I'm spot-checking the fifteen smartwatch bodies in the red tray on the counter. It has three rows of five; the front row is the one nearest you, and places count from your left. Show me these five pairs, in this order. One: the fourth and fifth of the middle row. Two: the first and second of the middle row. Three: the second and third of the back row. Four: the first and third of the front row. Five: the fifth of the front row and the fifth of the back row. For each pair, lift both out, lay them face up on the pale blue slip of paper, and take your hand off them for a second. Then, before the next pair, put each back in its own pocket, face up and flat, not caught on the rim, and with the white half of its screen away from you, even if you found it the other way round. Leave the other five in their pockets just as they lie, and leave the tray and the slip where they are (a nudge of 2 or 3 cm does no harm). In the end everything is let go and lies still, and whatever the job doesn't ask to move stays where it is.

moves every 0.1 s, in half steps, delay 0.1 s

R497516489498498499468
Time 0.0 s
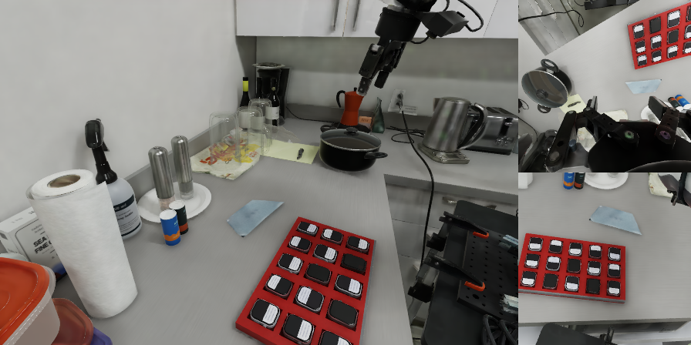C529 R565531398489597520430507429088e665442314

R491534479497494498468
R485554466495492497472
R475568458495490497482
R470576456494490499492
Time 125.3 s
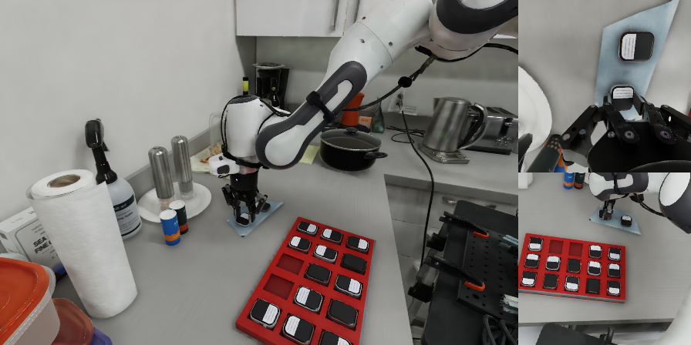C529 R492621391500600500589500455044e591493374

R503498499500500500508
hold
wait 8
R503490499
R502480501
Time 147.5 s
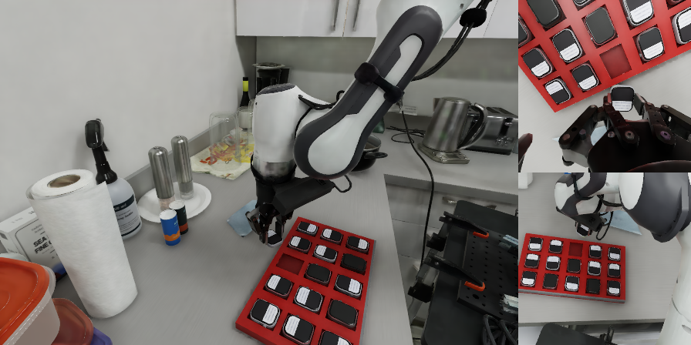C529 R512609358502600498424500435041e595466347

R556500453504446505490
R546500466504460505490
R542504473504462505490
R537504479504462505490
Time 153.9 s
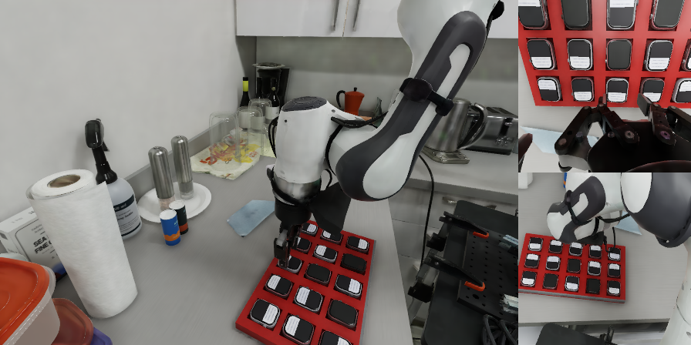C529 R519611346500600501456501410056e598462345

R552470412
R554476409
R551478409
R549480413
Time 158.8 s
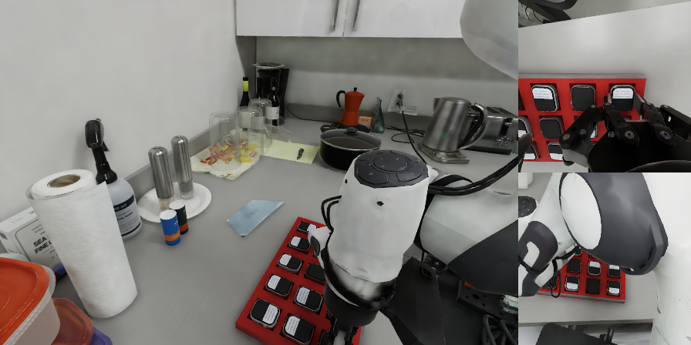C529 R535618304500600500455500411041e597461328

R501460503
R501440503
R499438522500512500490
R498442540499522497490
R496454564500532496490
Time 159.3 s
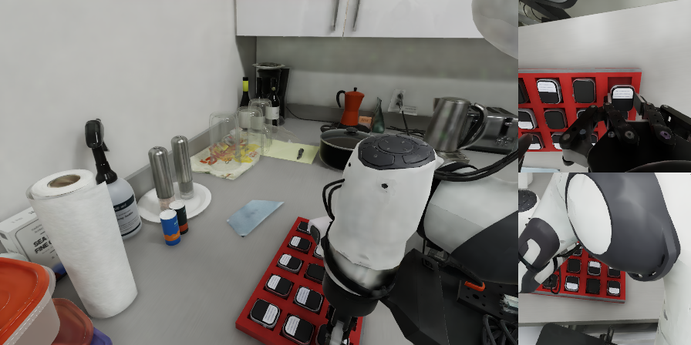C529 R532611306498600500452499413041e601458329

R493466578498536495490
R489478585498538495490
R486486591498540495490
R484492590498540495490
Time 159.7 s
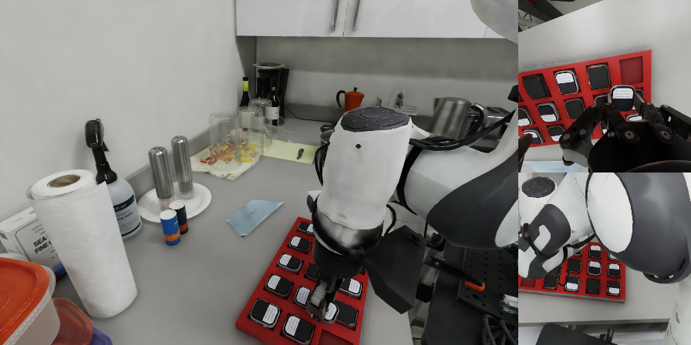C529 R530608317498600501439499421041e604455332

R479494587498540495490
R473494586498540495490
R471494585497540494490
R468496585497540494490
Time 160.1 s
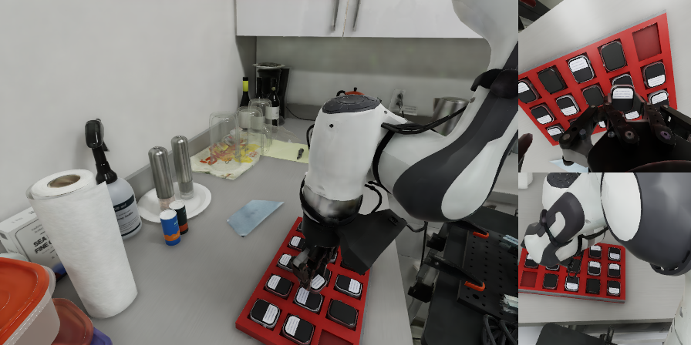C529 R528607331498600501424499434041e604455335

R466500584496540495490
R465506583496540495490
R465508583496540495490
R465510583497540494490
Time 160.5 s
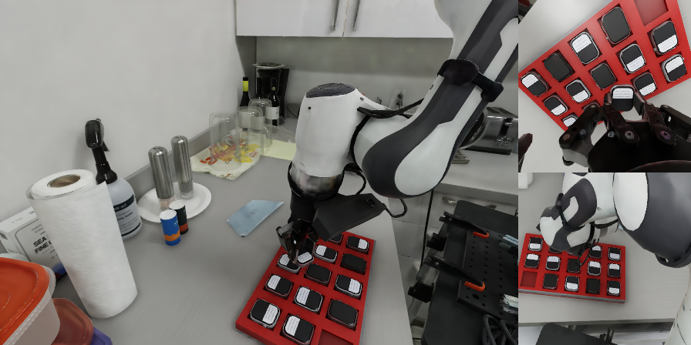C529 R524606345497600502413499450041e604456339

R465510583494540494490
R463510582494540494490
R462510584494540494490
R462510584494540494490
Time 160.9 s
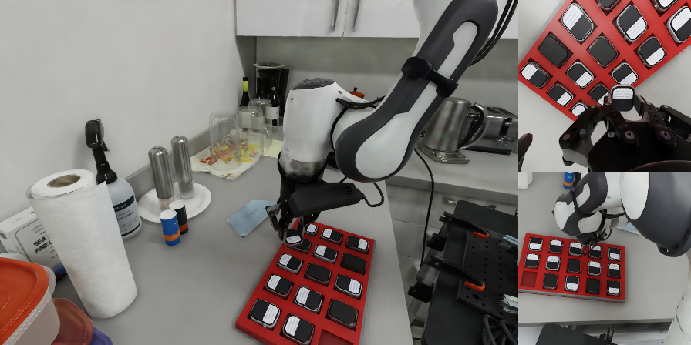C529 R521606359498600502405499468041e602458343

R460510583494540494490
R460512583493540496490
R460512583493540496490
R460512583493540496490
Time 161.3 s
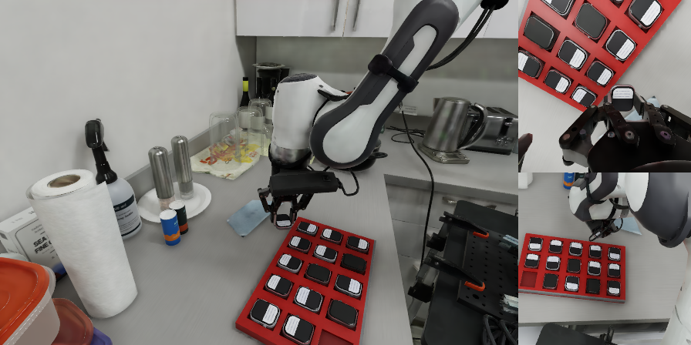C529 R517606373498600503401498487041e600461346

R460512583493540496490
R458512582493540496490
R458512582493540496490
R457514584493540496490
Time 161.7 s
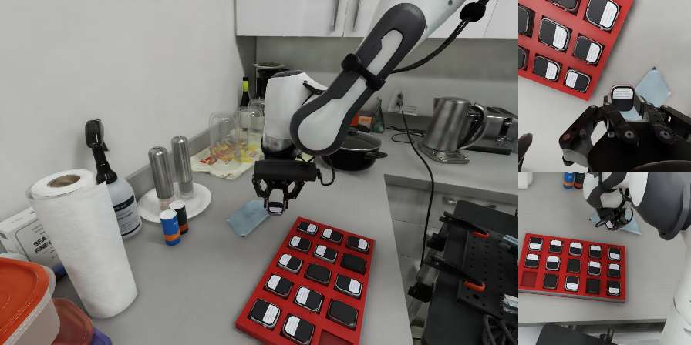C529 R513606388499600503400498510041e596466351

R457514584492540498490
R458528579492540498490
R460540571492538498490
R465540549490528497490
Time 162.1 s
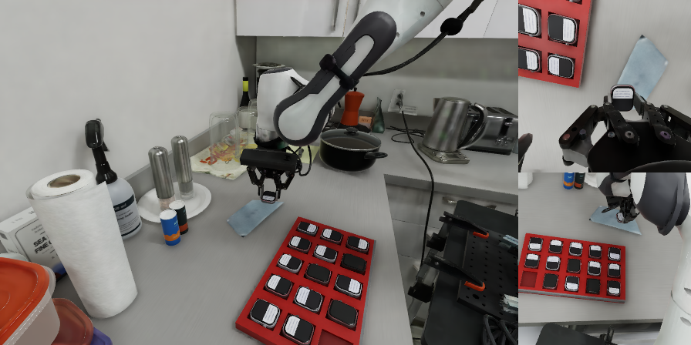C529 R509606402499600504404498529041e593471354

R469548535490528497490
R471548527492528498490
R474542522492526498490
R480542512492518498490
